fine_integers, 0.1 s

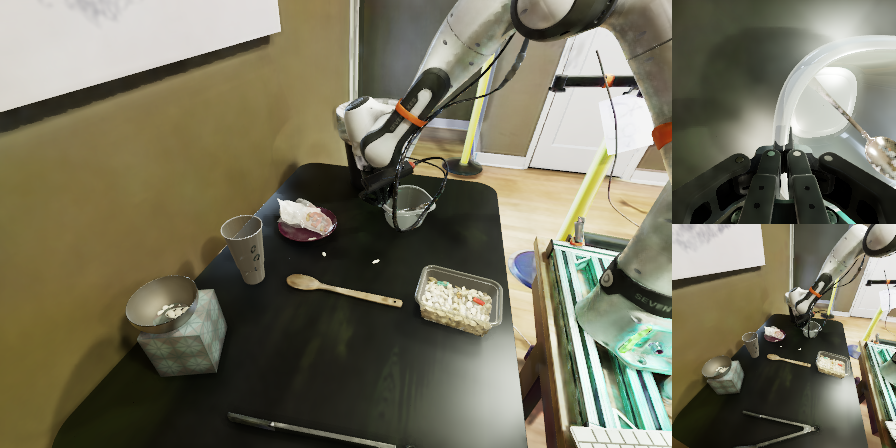R 538 -279 69, -22 -17 -96, -75 -60 27, 4. Camera 341 560 637, 32 -74 -59, -93 -38 -3
53822,-27885,6886,26060,-12454,-1834,400

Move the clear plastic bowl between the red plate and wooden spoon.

53653,-27873,8324,26062,-12452,-1833,43
